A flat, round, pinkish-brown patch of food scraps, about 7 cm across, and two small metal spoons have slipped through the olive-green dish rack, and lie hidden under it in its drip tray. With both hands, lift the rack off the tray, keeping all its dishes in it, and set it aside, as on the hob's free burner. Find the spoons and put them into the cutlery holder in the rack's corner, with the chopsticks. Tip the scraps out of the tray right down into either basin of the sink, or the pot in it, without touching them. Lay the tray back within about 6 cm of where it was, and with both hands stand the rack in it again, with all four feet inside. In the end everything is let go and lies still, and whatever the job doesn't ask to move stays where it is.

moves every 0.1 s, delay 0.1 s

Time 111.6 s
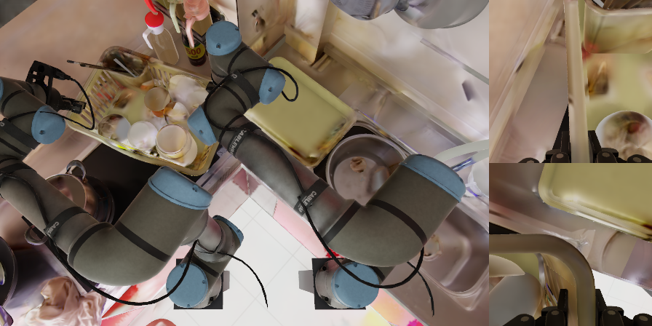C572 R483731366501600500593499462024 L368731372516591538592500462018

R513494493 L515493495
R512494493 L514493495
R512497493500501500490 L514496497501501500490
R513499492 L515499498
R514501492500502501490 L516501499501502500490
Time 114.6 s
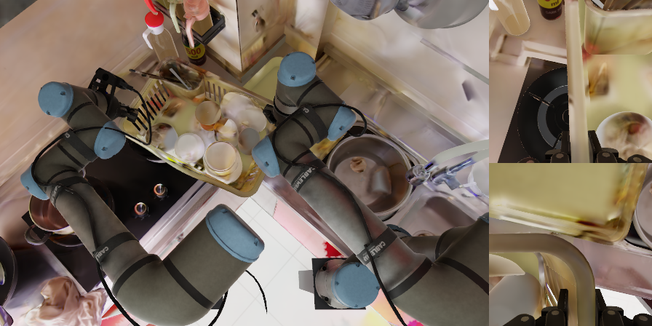C572 R521735348501600500588499452024 L408734368521591537587500451018

R512501498500501500490 L514500502500501500490
R511501498500502500490 L514501503
R514502497 L517501503500502500490
R514502497 L517502503
R514502498500501501490 L517501503500502500490
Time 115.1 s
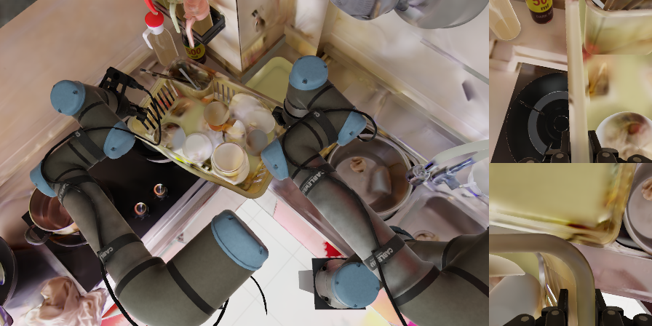C572 R528736346501600499586499450024 L415736369522591536586499449018

R514501498 L517501504
R512501498500502501490 L515500504501502500490
R512501499 L515501504
R512502500 L515501504501502500490
R514502500501501500490 L517501505
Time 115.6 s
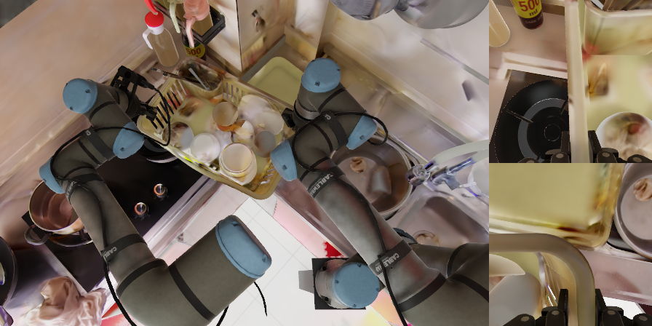C572 R534737346501600499585499448024 L422737371523591536585500447018

R513502499501502500490 L516501505500502501490
R514501500 L516501506
R513501501 L516501505
R513501501500501501490 L515502505500501500490
R512501500 L515502505
